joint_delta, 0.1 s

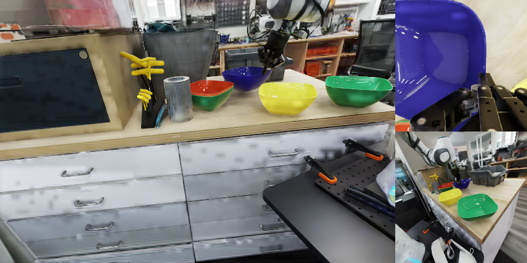R joints -7 -1 3 -139 15 156 -121, 565 -24 123, 33 9 -94, -91 -22 -35, 3. Camera -102 584 311, 82 -33 -47, -41 -91 -8

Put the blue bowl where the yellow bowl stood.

R482428500436422513677497
